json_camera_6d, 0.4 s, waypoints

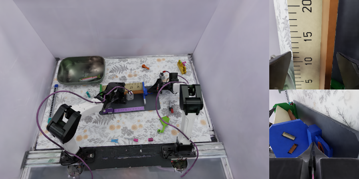R 105 5 1062, -90 -3 44, 38 48 79, 0. L -107 6 1016, 44 -25 86, 7 97 25, 93. Camera 966, 1 -48 -88
{"right": {"position": [0.105, 0.005, 1.062], "rotation": [0.233, -0.875, 0.424, 0.375, 0.483, 0.791], "gripper": 0.000}, "left": {"position": [-0.107, 0.006, 1.016], "rotation": [0.893, 0.048, -0.448, 0.073, 0.966, 0.248], "gripper": 0.093}}

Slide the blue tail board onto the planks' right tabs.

{"right": {"position": [0.102, 0.005, 1.062], "rotation": [0.224, -0.881, 0.416, 0.383, 0.472, 0.794], "gripper": 0.000}, "left": {"position": [-0.114, 0.009, 1.001], "rotation": [0.896, 0.052, -0.442, 0.064, 0.967, 0.245], "gripper": 0.094}}
